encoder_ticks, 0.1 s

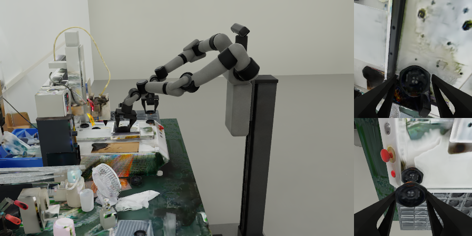R joints -51 64 -63 -104 -9 28 -65, 432 -286 216, 0 -1 -100, 100 1 0, 51. L joints -45 -22 -39 -42 -49 53 -64, 582 -75 206, 20 -1 -98, -95 -24 -20, 63. Camera 496 1797 933, -10 -93 -34, -99 11 0
1464,2777,1337,861,1949,2371,1307,51,1532,1797,1603,1567,1495,2657,1320,63

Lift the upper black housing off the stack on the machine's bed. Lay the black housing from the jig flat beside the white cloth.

1464,2777,1337,861,1949,2371,1307,41,1534,1790,1613,1578,1487,2647,1323,64
